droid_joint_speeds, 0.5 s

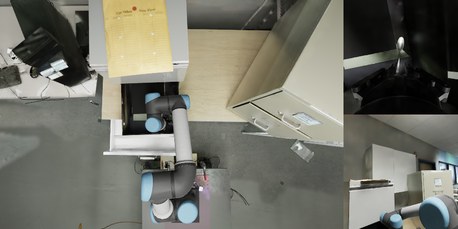R joints -175 -56 77 65 101 -167, 511 125 150, 8 -19 -98, -16 -97 18, 27. Camera 473 91 1502, 6 0 -100, -1 -100 0

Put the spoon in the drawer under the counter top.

[-0.03, 0.17, 0.01, -0.15, -0.01, 0.23, 0.80]
